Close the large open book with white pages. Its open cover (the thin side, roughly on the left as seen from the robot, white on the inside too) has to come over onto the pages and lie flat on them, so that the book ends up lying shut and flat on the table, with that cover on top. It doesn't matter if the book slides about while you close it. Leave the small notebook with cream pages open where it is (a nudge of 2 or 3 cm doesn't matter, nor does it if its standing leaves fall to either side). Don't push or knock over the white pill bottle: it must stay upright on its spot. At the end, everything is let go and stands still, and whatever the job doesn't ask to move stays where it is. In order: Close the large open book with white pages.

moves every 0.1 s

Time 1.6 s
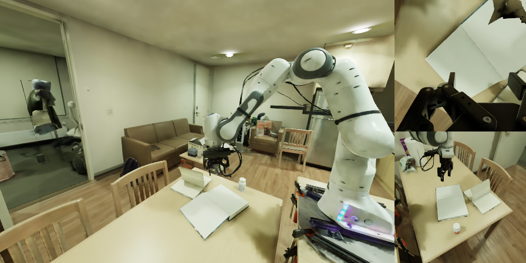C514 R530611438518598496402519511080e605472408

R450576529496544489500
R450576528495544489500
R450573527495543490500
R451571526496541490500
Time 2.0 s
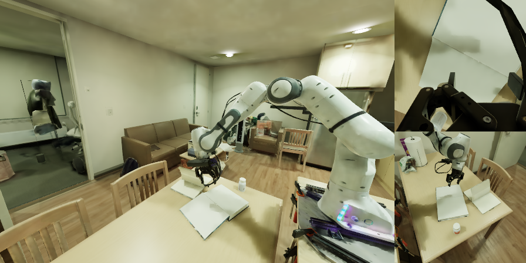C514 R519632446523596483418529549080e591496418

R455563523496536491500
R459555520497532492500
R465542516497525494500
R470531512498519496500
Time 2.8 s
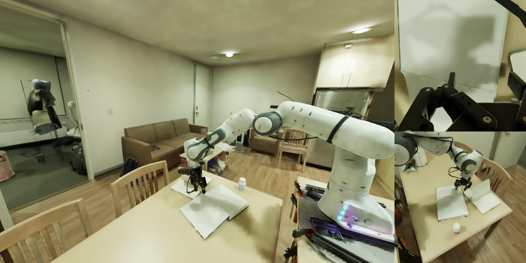C514 R508652453522593471443537573080e583529422

R493496500
R495497499
R497498499
hold
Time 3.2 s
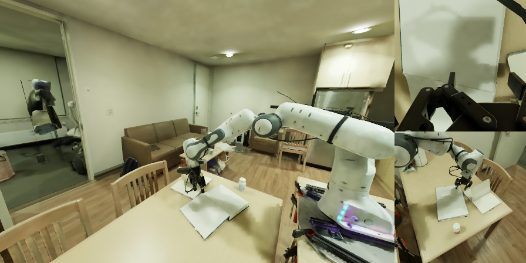C514 R506651453522593470445538574080e583531422

hold
hold
hold
hold
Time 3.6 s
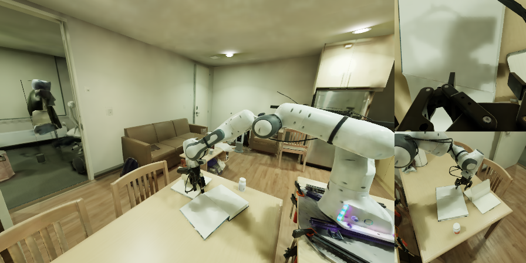C514 R506652453523593470445538574080e583532422

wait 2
R502509500
R503519499
R504527497
R504533496
R503530494
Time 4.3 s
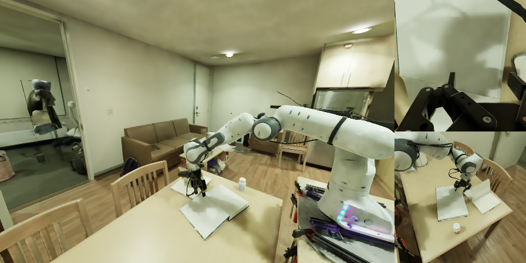C514 R509658451524592469446540574080e583535421

R502525494
R502516492
R504509490502499502500
R509504484502496502500
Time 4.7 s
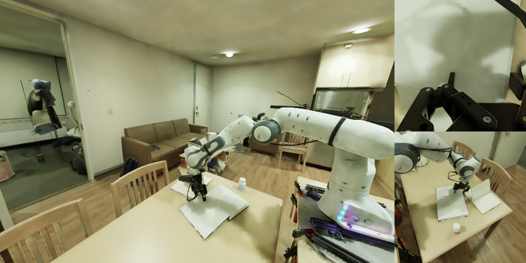C514 R510664449523592469445539574080e582537421

R514500478501493501500
R520494472498488498487
R525489468496484496487
R531489463493482493482
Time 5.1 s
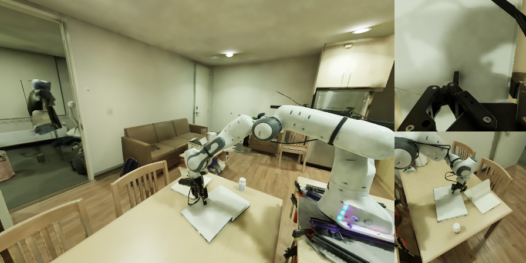C514 R511665444525592470441539571068e581534419

R536489461492480490491
R540490462491479489486
R541491465491479488493
R542491467491480488489
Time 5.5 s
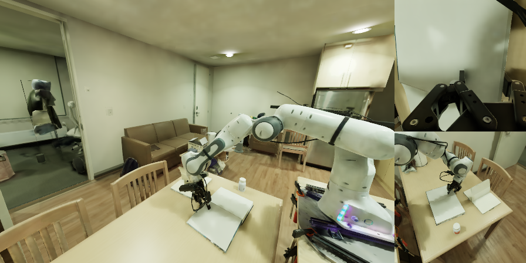C514 R518664432538586467435550557052e579533416

R542491470491480487495
R539492475493482488495
R535494480494484490500
R527496487496488493500
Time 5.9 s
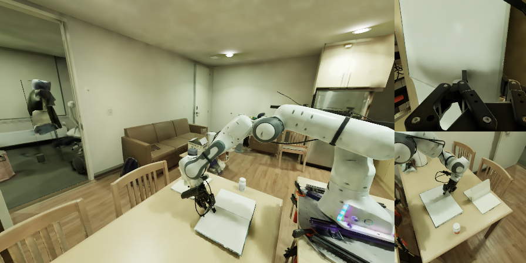C514 R525663424550580468433560545046e578533413

R521496493497491495500
R517496497497494497500
R515496499498494498500
R515496499498495498500
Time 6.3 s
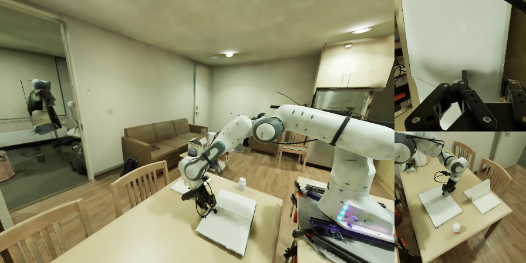C514 R526663423552579468433561543046e578533412

R515496499498495498500
R513496499498496498500
R510495500498497498500
R507494501
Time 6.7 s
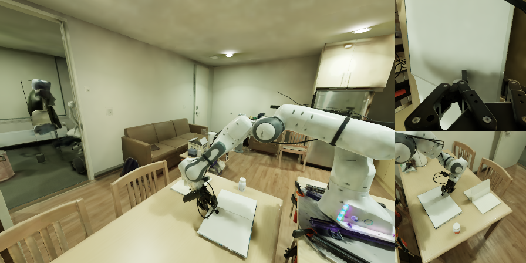C514 R528663423554578469433562540046e578533412

R505494501
R504495501
R502496501
R501498501
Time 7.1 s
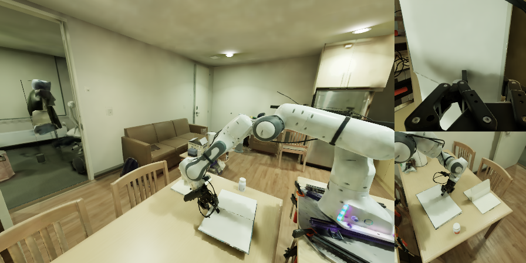C514 R529662423555577469433563538046e578532413

hold
hold
hold
hold
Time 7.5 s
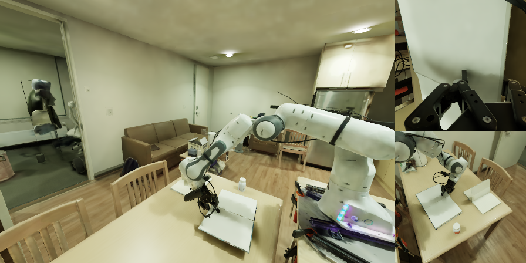C514 R530662423555577469433563538046e578532413

R500495501496498497500
R501490501492495494500
R500485505484487495500
R496486508478480499500
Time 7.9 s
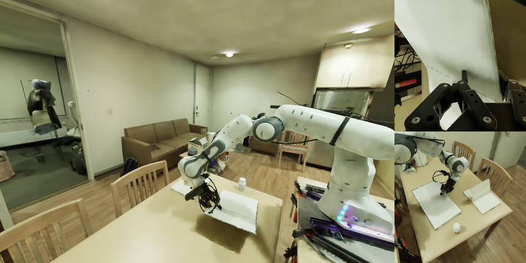C514 R532657423561572466435570530047e578533413

R492489509474475506500
R490492509472473512500
R486489506471473516491
R485486504470472518491
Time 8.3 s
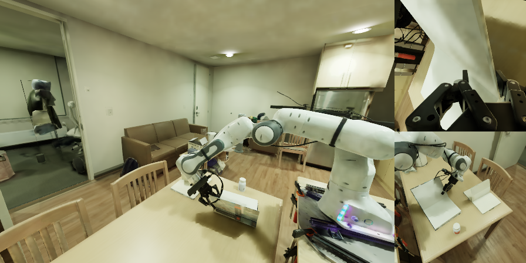C514 R533651425566566465426566486040e579538414

R485477503470471518486
R484468503470470519493
R488467508471470519488
R493470512471470519494
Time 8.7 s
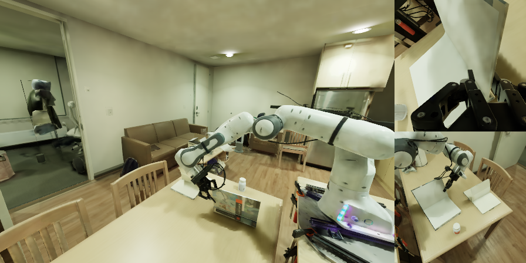C514 R531643427565567464426546451028e580534416

R499477517471470519494
R502483519471470519500
R504489520471470519500
R505493520472469519500
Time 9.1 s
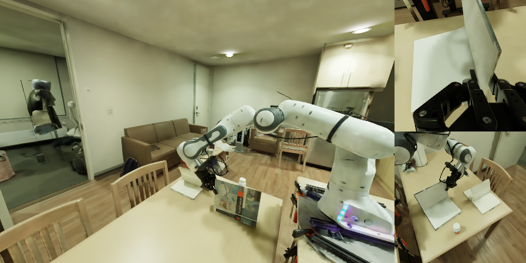C514 R533634434565567465444511418022e583526422

R507497521472469520505
R508501523473469521505
R512508528473469522515
R515514533474470522511
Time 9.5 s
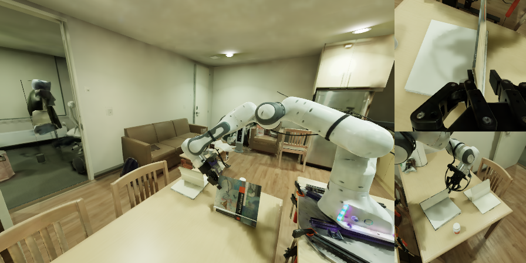C514 R539632442564568466474478406034e588521427

R517522534477473521518
R517528532481476520510
R513533527485481517516
R509535522489484515507
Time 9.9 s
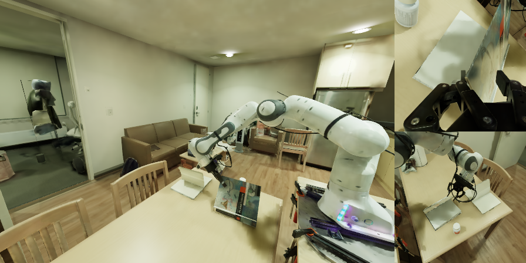C514 R548638453561572467501457410053e594519434

R505536517492488513511
R502538514494490512505
R497538511495493510507
R493539510496494508500
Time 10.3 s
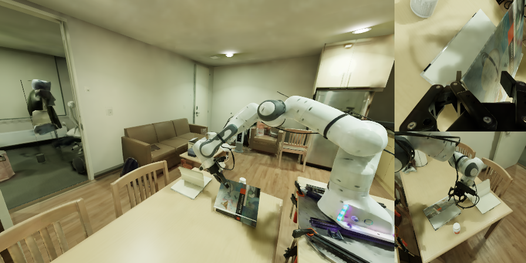C514 R552644457559574468515451414063e597520437

R486537509497497506500
R479536510499499505500
R472531511500500504500
R467525513501501504500
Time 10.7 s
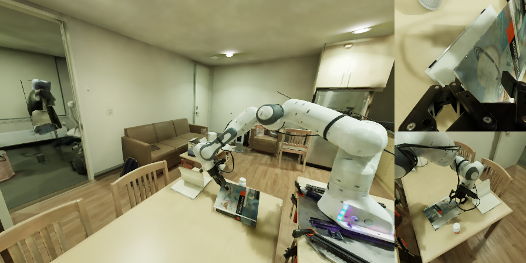C514 R551649459558575468518449416064e596525437

R465511513502501506500
R465499512504501508500
R471480505507503510518
R476463498509505513518
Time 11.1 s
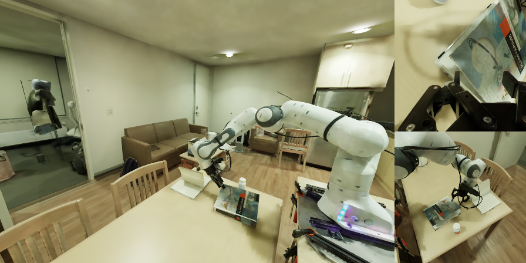C514 R545647462555578471521453414071e595524436

R481452493511507514520
R488446489511508514511
R494453490509508511500
R497464490506508510500
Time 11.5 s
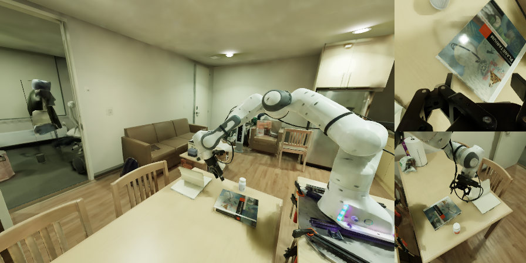C514 R543632461548585477523463410087e600506436

R496482491504507508500
R492496492502507507500
R488504493501506506500
R485507494500506506500
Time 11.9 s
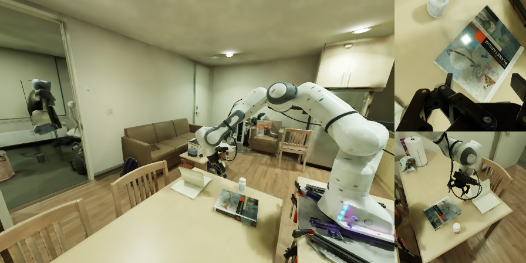C514 R546627460547586479523465409087e603498435

R482507495500506506500
R481506497500506506500
R484504499501505505500
R489503500501504503500
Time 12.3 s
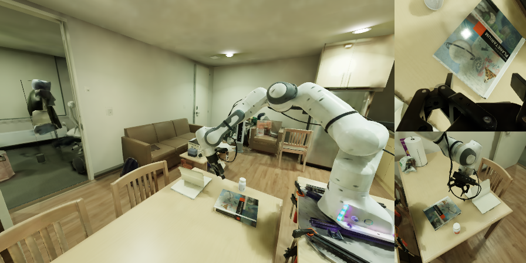C514 R542628459542588477520467408087e603498435

R494502501
R497502501
R499502502
R499502502
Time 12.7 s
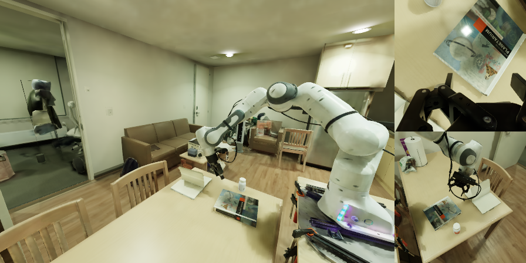C514 R541629459540588477519467407087e603498435

R499501501
hold
R498501500
R498501501
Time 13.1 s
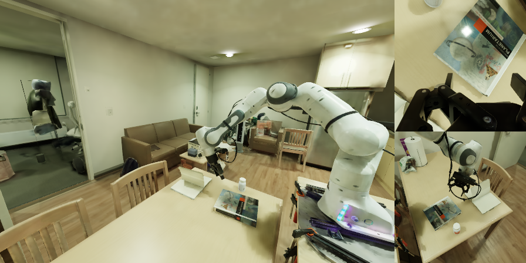C514 R541629459541588477519467407087e603498435

hold
hold
hold
hold
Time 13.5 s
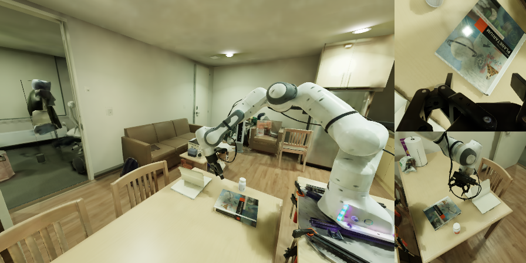C514 R541629459541589478519468407087e603499434

hold
hold
hold
hold
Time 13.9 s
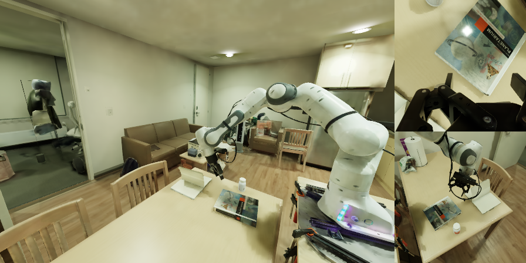C514 R541629459541589477519468407087e603499435

hold
R501498499
R501498499
R501499499
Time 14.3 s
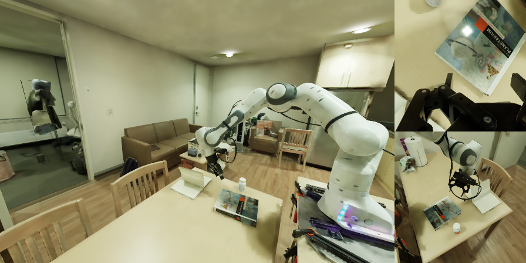C514 R541629459541588477519468407087e603499435

hold
hold
hold
hold
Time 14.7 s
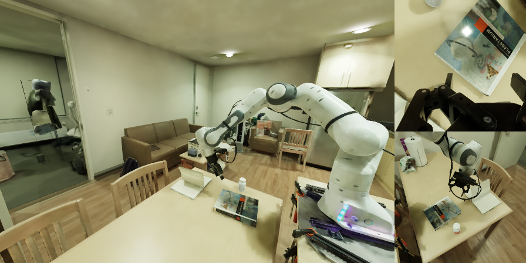C514 R541629459541588477519467407087e603499435

hold
hold
hold
hold
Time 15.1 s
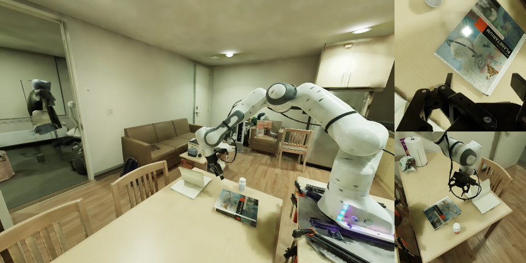C514 R541629459541588477519467407087e603499435

done
